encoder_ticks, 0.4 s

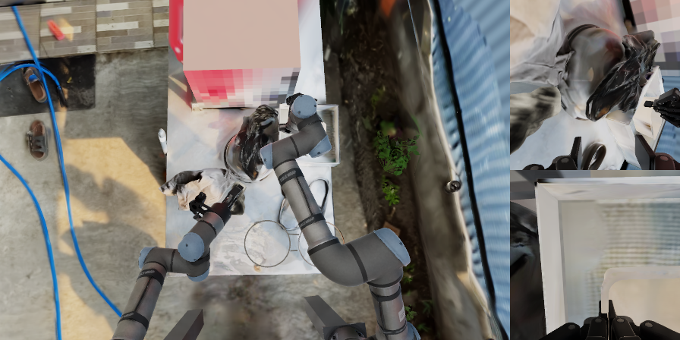R joints -74 -143 -49 -77 90 23, 829 -254 73, -1 0 -100, -14 -99 0, 3. L joints -101 -113 -116 4 68 -70, 609 -10 161, 57 -49 -66, 50 -43 75, 55. Camera 465 -54 1468, 16 -2 -99, -11 -99 0
1206,415,1486,1168,3074,2314,3,895,757,724,2098,2822,1255,55

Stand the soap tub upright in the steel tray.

1204,404,1471,1195,3074,2313,32,875,672,770,2144,2836,1237,54
